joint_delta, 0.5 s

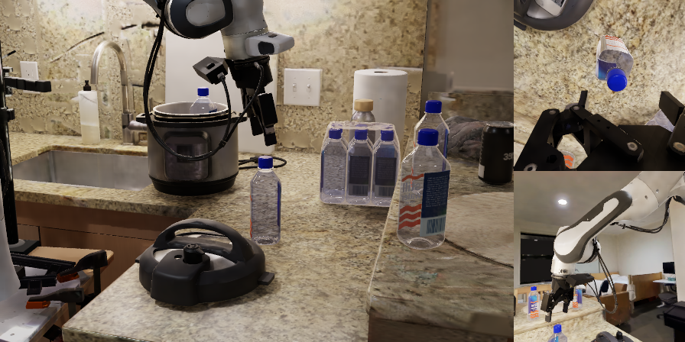R joints 25 -6 -1 -131 1 136 1, 500 226 95, 17 6 -98, -41 91 -1, 87. Camera 662 -967 377, -14 95 -28, 99 15 0

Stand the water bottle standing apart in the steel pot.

R489499508489511506491501
